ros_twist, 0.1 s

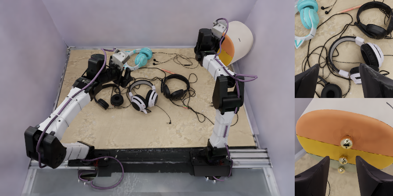R 580 -373 223, 68 -70 -21, -71 -70 2, 42. L 348 109 254, 64 -63 -43, -70 -71 0, 63. Camera -161 15 954, 48 0 -88, -1 -100 0

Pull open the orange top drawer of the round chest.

right_twist: {linear: {x: 0.041, y: -0.066, z: 0.004}, angular: {x: 0.00, y: 0.00, z: 0.00}}
right_gripper: {position: 0.042}
left_twist: {linear: {x: 0.000, y: 0.000, z: 0.000}, angular: {x: 0.00, y: 0.00, z: 0.00}}
left_gripper: {position: 0.063}
